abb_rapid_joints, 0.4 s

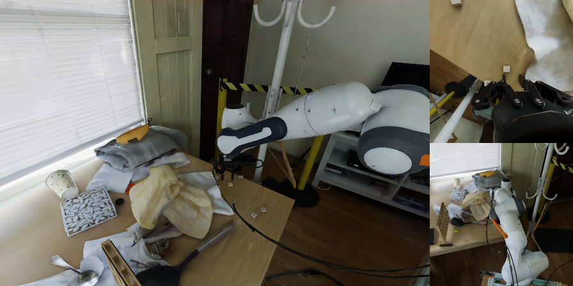R joints 35 58 -24 -74 23 128 33, 713 225 28, 2 -2 -100, 43 90 -1, 41. Camera 146 672 642, 72 -47 -52, -52 -85 5
MoveAbsJ [34.8,57.8,-24.1,-74.1,23.3,128.2,33.3], vmax, fine, tool0;
g_MoveTo 40.9;

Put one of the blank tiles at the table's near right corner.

MoveAbsJ [36.0,53.3,-23.4,-81.5,24.6,131.4,32.1], vmax, fine, tool0;
g_MoveTo 41.1;
